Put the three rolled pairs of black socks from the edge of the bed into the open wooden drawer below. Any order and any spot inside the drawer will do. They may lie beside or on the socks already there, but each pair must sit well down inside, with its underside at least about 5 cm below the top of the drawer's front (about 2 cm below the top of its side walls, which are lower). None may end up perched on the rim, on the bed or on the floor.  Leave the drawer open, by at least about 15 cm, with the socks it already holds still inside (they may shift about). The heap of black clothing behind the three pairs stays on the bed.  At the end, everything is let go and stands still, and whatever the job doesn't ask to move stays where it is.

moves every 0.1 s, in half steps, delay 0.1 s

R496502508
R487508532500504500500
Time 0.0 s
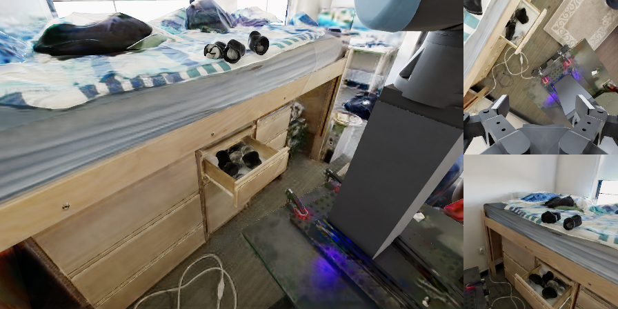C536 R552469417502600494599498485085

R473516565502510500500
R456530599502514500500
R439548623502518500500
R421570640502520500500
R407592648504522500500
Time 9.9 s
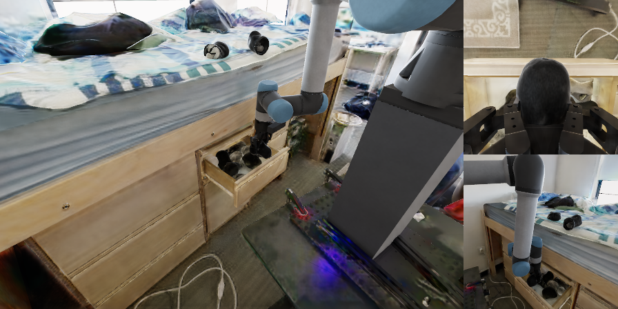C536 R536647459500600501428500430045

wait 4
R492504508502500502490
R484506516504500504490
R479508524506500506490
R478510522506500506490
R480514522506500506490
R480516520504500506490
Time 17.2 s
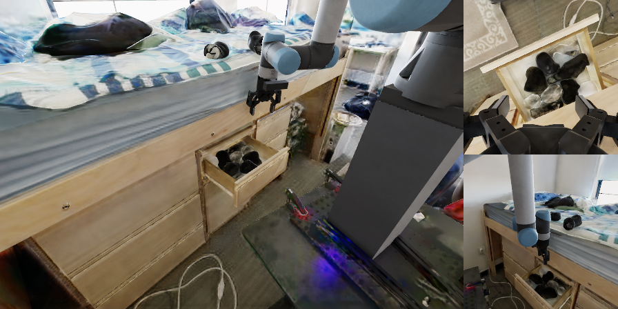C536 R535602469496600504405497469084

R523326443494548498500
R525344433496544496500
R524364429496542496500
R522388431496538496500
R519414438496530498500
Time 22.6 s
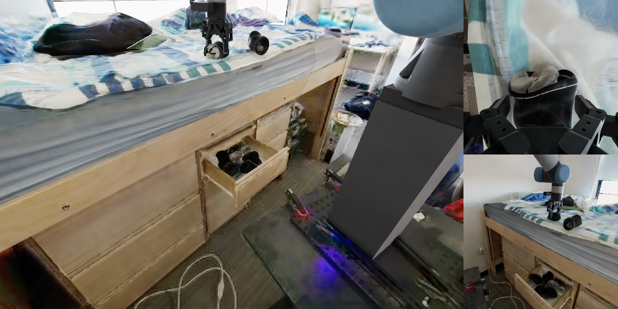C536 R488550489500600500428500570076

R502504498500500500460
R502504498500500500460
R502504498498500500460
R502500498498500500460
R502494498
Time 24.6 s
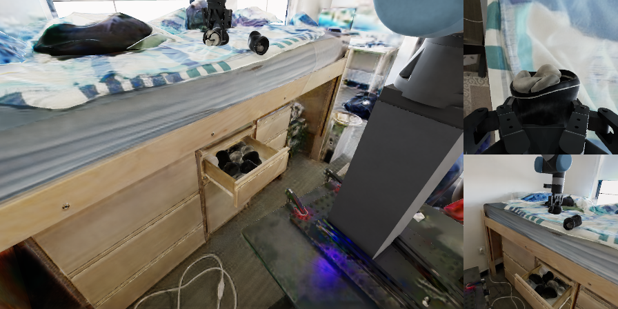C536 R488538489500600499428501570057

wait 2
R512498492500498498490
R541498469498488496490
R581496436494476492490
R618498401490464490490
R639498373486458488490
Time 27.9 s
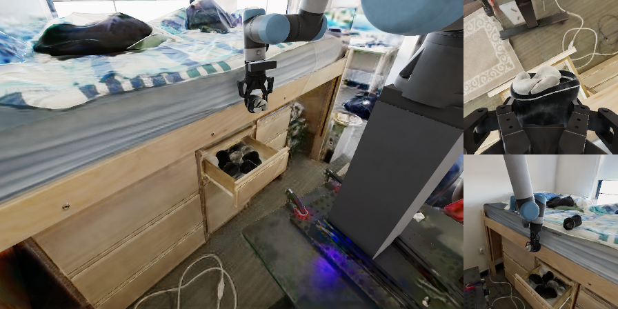C536 R526594454509599490405505468058

R499688460502446510490
R503664452504452508490
R505636450502458506490
R505600456502468506490
R503562472500480504490
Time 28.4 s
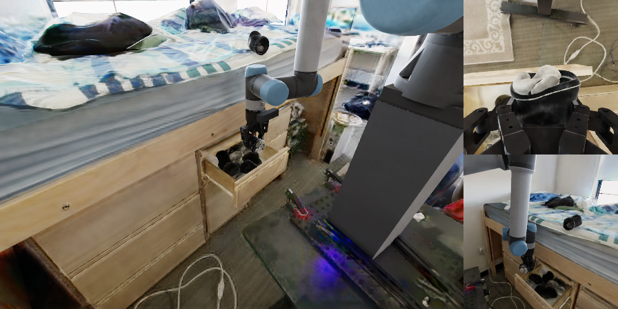C536 R527632445505600495424501435058

R500528486502492502490
R498508498
hold
hold
hold
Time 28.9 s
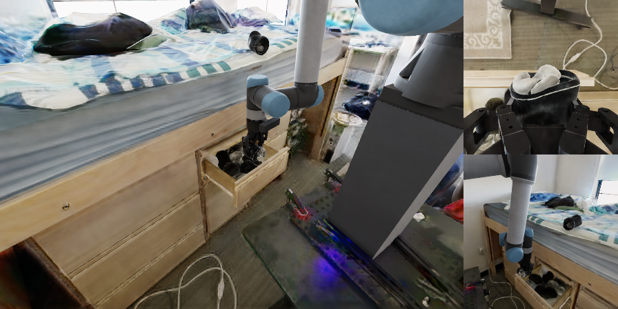C536 R527638442504600496428500431058

R490506508502498504490
R484512514504498506490
R478516520506500508490
R480518520508500506490
R478518520508500506490
R478520518508500506490
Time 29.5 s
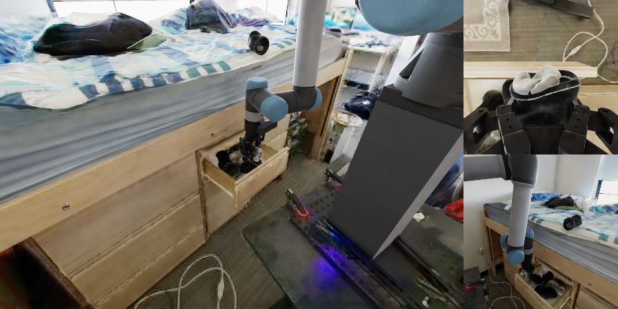C536 R524640445500600500428500430058

R478520518506500508490
R480522516506500508490
R482522516506500508490
R482522516508500508490
R482522516508500508490
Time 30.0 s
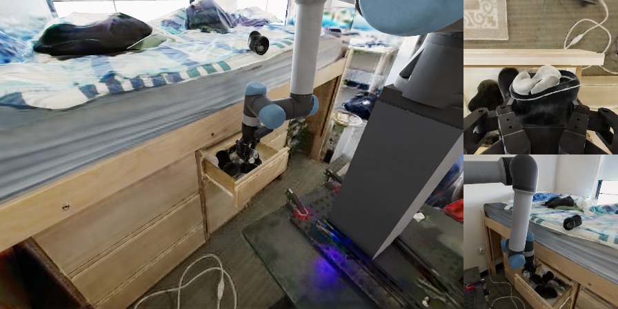C536 R519645449495600505428500430058

R482524516508500508490
R484526516506500506490
R486526514506500506490
R486526512506500508490
R486528510508500508490
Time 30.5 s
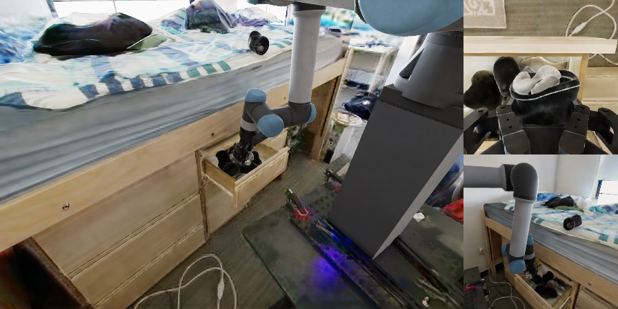C536 R516651453489599510429500430058

R488530512508500508490
R490530512508500506490
R492530508506500506490
R494530506506500506490
R496532504
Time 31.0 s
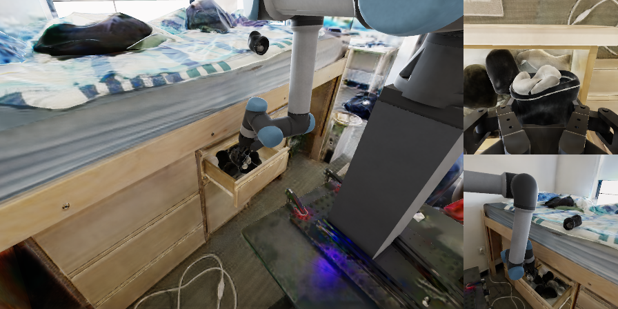C536 R514657455484597516429500430058

R496532506
R498532504
R498532502
R500532500
R500532500
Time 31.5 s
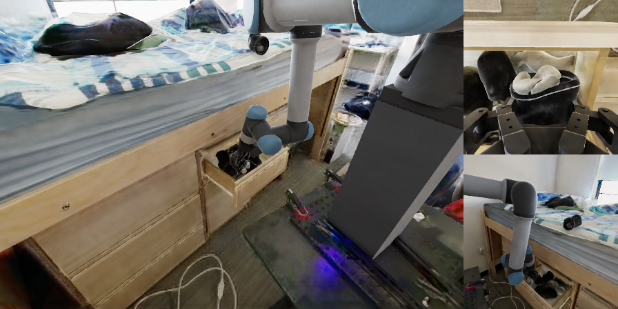C536 R513664456483597517429500430058

R500526500
R500520500
R500512500
R500508500
R500504500500500500526
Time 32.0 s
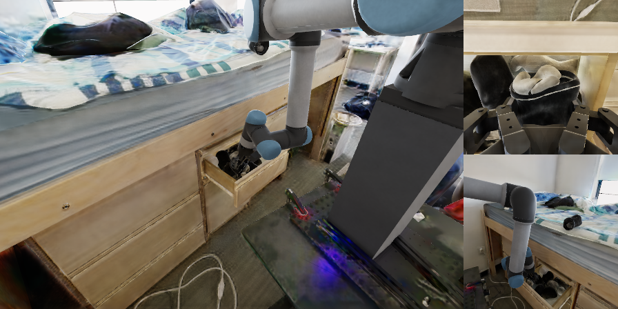C536 R513669456483597517429500430058

R500502500500500500526
R500502500500500500526
R500500500500500500521
R500498500498500500509
R500494498
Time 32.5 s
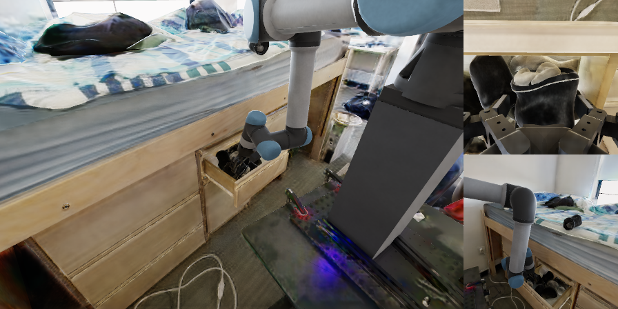C536 R513670456483597517429500430084

R502484500
R504474500498500498500
R506468498
R508468496498500496500
R510470492498500496500
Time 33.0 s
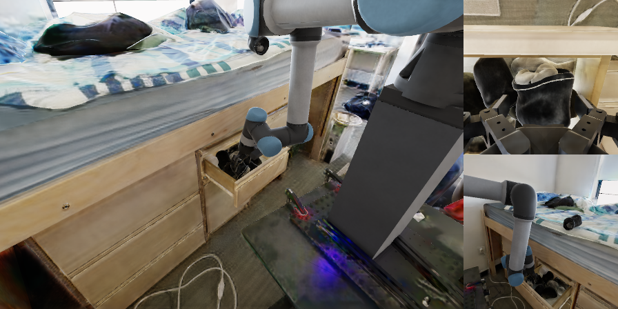C536 R514666454484598515429499430084

R512470494496500496500
R514472492496500496500
R514472490
R516474490498500496500
R516474490498500496500
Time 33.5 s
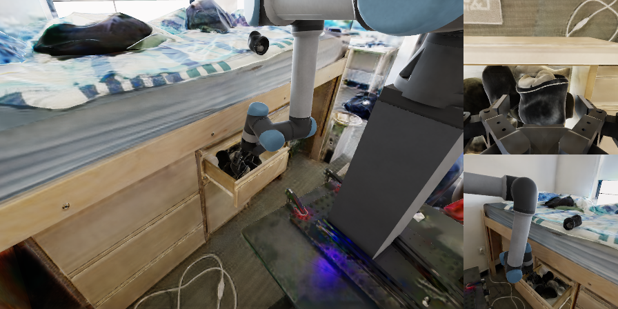C536 R517661451487598512429499430084

R516474490498500496500
R516474490498500496500
R512482496
R506490502
R500496506
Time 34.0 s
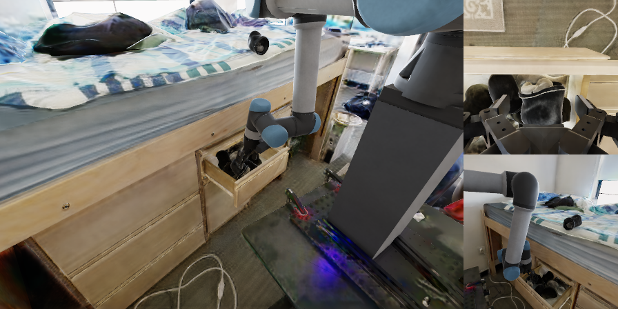C536 R520657448490599510429500430084

R500496506
R500496506
R500496504
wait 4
R500492506
R504472520
R509442540498502498500
R515408558
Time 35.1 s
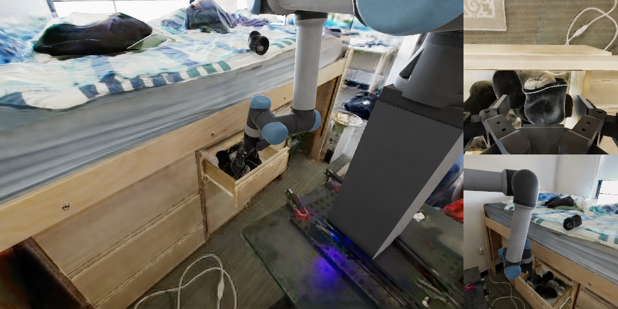C536 R521653450490599510429500430084

R522378570496502496500
R532352573496502494500
R542332571496502494500
R551318559496502494500
R559312545494502494500
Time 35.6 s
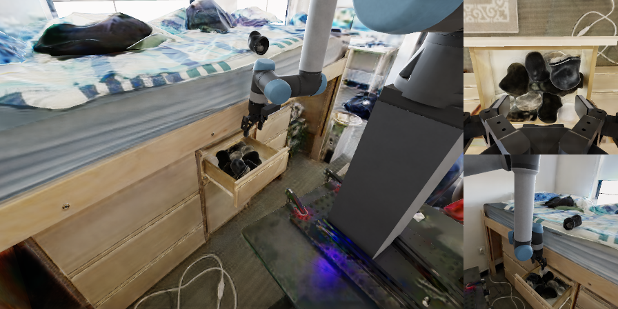C536 R527623465494600507428500431084

R567310529494502494500
R570312510494502494500
R572322492494502494500
R567338477494502494500
R561360465496502496500
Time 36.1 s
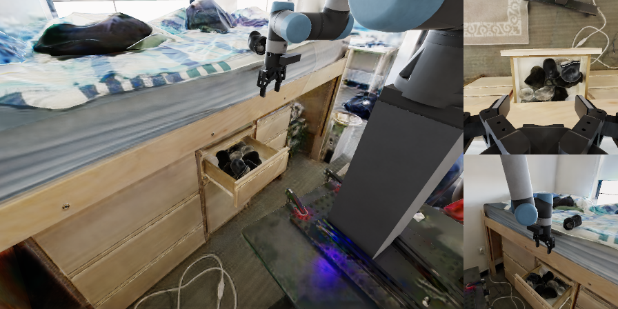C536 R542581469498600502426501432084

R553382459496502498500
R545406461
R533432467496500498500
R520460478
R508484490
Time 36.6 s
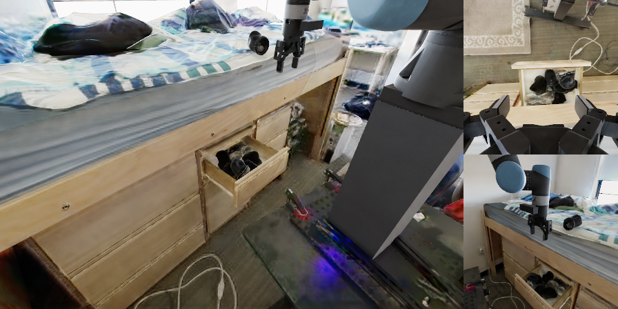C536 R553558461500600500426500433084

R504496496
hold
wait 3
R496500510
R487492536
R474478575500504500500
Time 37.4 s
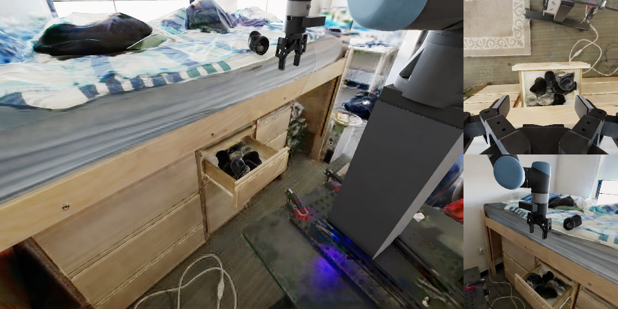C536 R553556461501600499426500433084

R458464607
R443452627500506500500
R431438638
R425428638500504500500
R423420628500504500500
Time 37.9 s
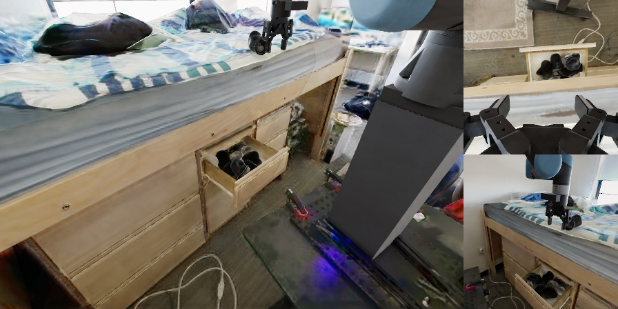C536 R543546487501600499424500435084

R424420612500506502500
R432426590
R445442565
R463464539
R480486516
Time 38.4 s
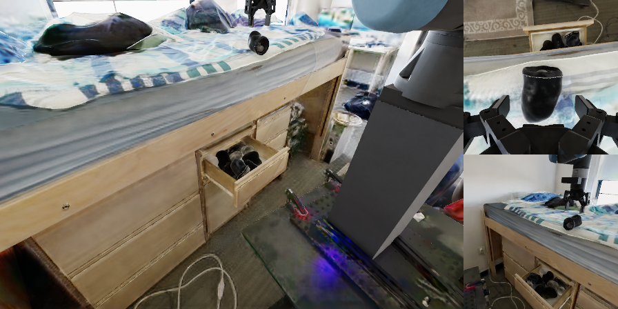C536 R529529509500600500422500438084

R490500502
R494506498
R494506498
R498504500
hold
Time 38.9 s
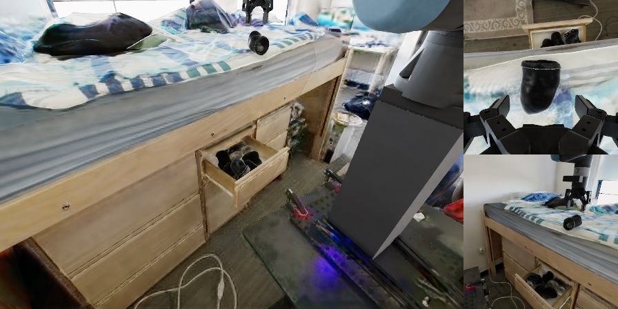C536 R527528510500600499422500437084

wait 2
R502510502502506500500
R504522504502510500500
R504532502500512500500
R504534502500512498500
R504534500500508498500
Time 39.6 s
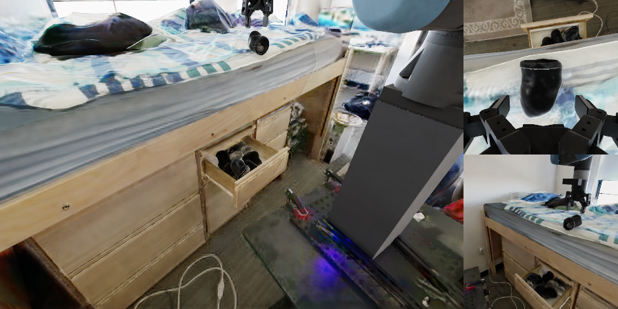C536 R527532510500600500419500442084

R504534500
R504534498
R504534498
R504534498
R504534498
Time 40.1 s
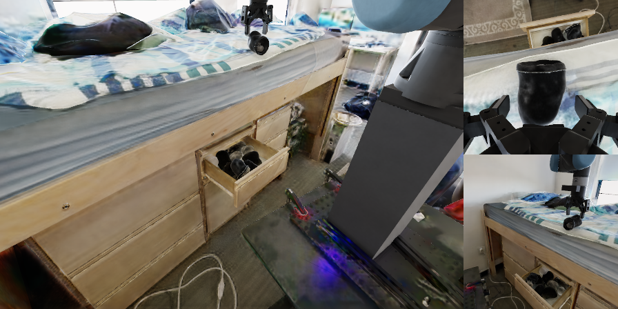C536 R527539511500600501417501444084

R504534498
R504532496
R504524498
R504518498
R502516498
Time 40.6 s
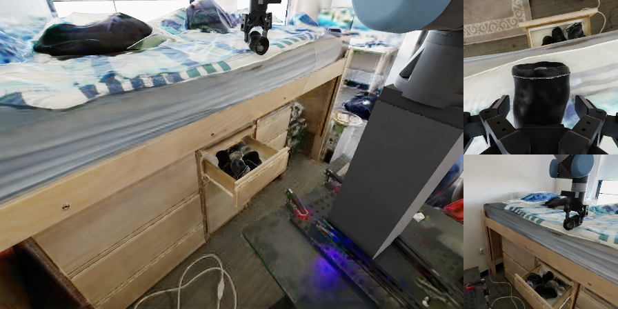C536 R527545510500600501417501444084

R502512498498502500460
R504510498498502500460
R504504498500500500460
R504504500500500500460
R504502498500500500460
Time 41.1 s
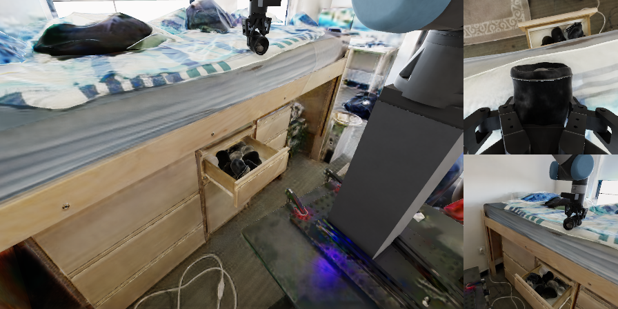C536 R527546510500600500417500444051

R504504498498500500460
R504498498500500500460
R504492498500500500460
R504482498
R502474500
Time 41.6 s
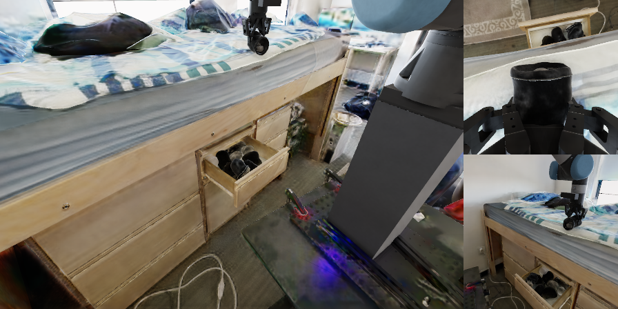C536 R527546510500600500417500444048

R502468500
R502466502
R502464502
R502462504
R502472504
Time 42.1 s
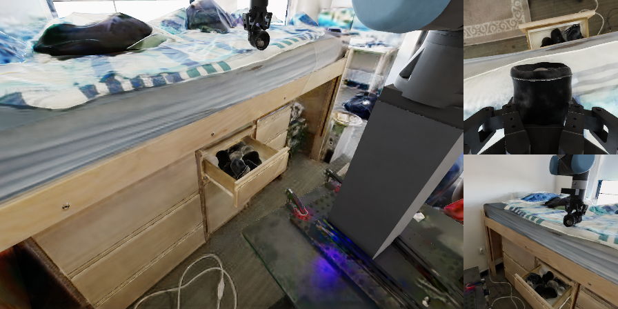C536 R527541510500600500417500444048

R502482504
R502490504
R502492504
R500494502
hold
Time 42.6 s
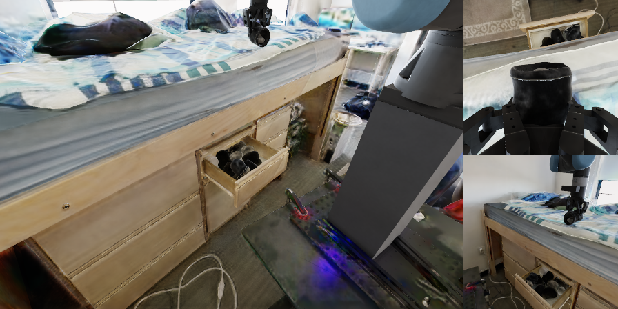C536 R527538510500600500417500444048

hold
hold
hold
R518498488498500498490
R563498453494500494490
R618498401490500488490
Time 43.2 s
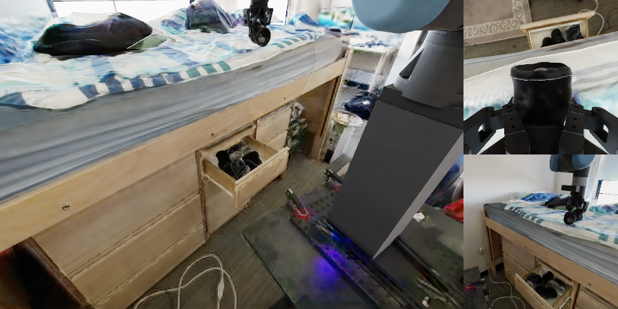C536 R529538509501600500417501444048

R655498357486500486490
R658500336484500484490
R633502345484500488490
R588504388490500492490
R539502445
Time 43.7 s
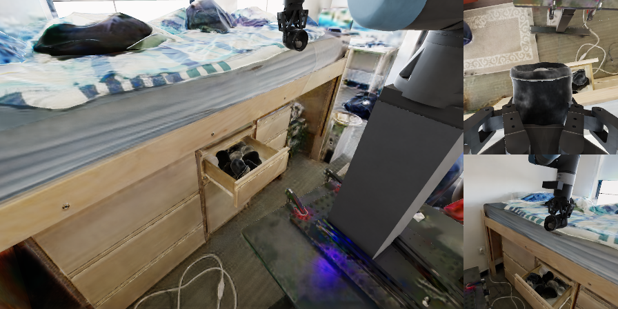C536 R560538478511599489417503444048

R510502486
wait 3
R498510502
R496536516
R493572534502500502490
R487612550504502504490
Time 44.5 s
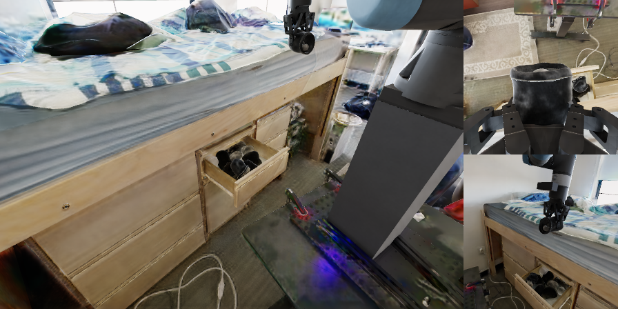C536 R563541476511599488417503444048

R483648554506502506490
R481678554506502506490
R479704544506502506490
R479722530506502506490
R478732510506502508490
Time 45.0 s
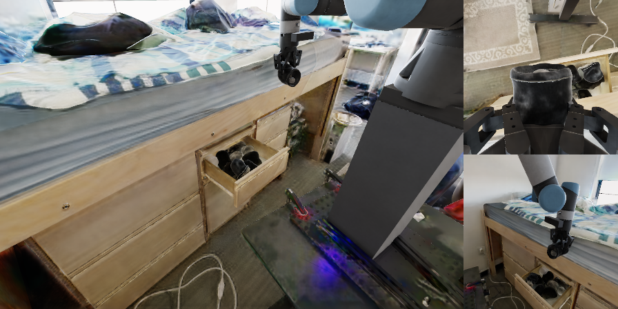C536 R559577487507600493416502445048

R480732490506502508490
R481724468506502508490
R485706452506502506490
R487682442506502506490
R489650442504502506490
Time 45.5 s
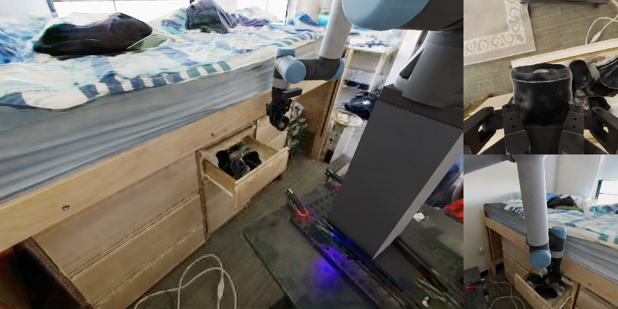C536 R555626483502600499415501447048

R491614450
R495572464
R498534482
R498510492
R498502498
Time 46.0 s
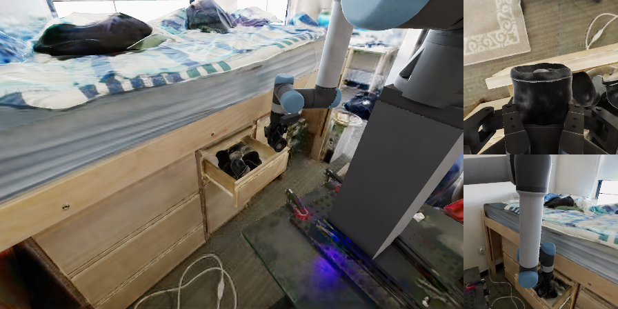C536 R554645475500600500415500447048

R498502498
R498502496
R498502498
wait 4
R492504506504500504490
R484508514506500506490
R478512520508500508490
R478514522508500506490
R480516520508500506490
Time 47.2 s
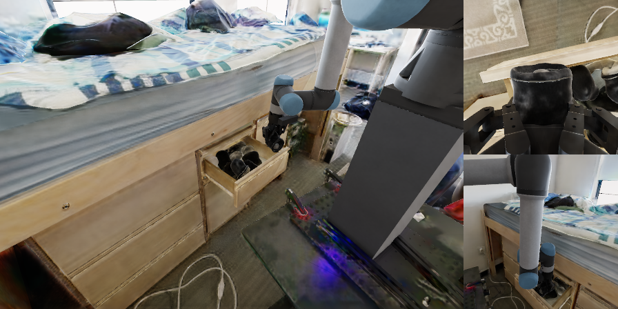C536 R551647478496600504415499447048

R480518520508498506490
R482520518508498508490
R482524518508500508490
R484526516508500508490
R488528514506500506490
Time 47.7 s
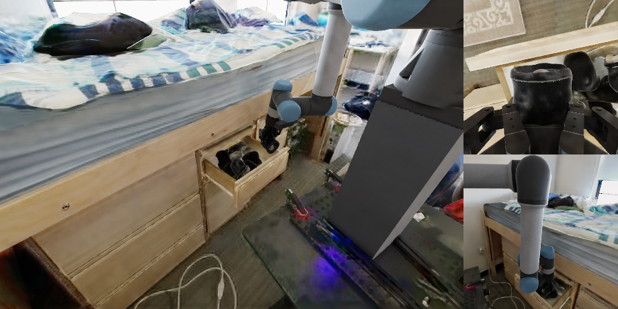C536 R547651482491599510415497447048

R490528512508498508490
R492528510508500508490
R494530510508500508490
R496530508506500506490
R500532508506500506490
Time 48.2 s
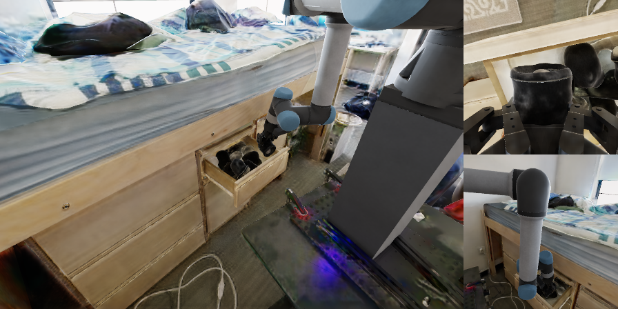C536 R544658484485598515416495446048

R500532506506500504490
R502532504
R502532504
R504532502
R504532504
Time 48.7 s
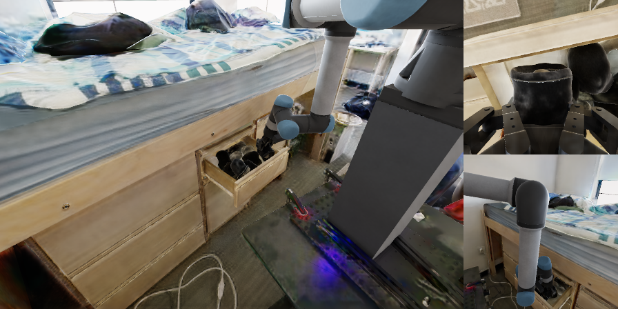C536 R544665484483597518416495446048

R504526502
R502520502
R502512502
R502508502
R502504500500500500531
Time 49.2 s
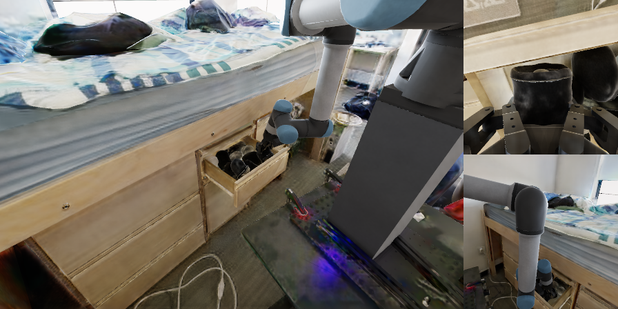C536 R544670485483597518416495446048

R502504498500500500531
R502502498498500500531
R504502500498500500524
R502496502500500500513
R502492504
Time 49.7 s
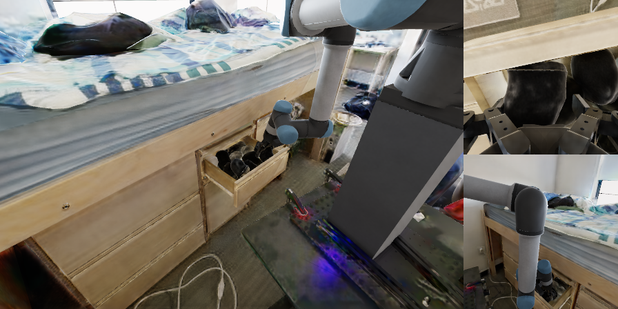C536 R544670484483597517416495446078

R500482502
R500472502500496498500
R500464502502494498506
R500462500502492498506
R498462498502492500506
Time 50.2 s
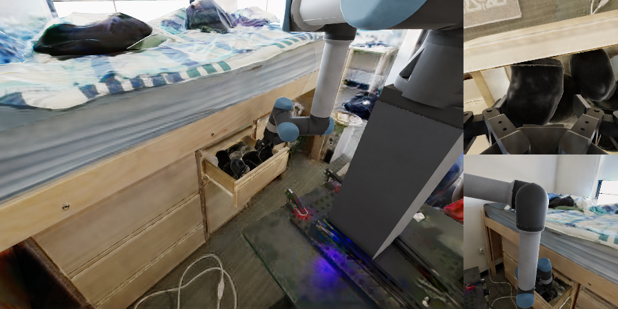C536 R544666483483597517417496444082

R498462498502492500500
R498464498502492500500
R500464498504492498500
R500462496502492498500
R500462494502494498500
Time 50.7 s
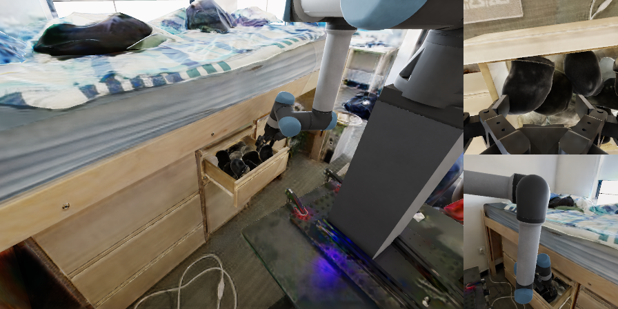C536 R544659482483597517421497439085

R498464494502494498500
R498466494504492498500
R496466492502492498500
R498464490502492500500
R496464490502492500500
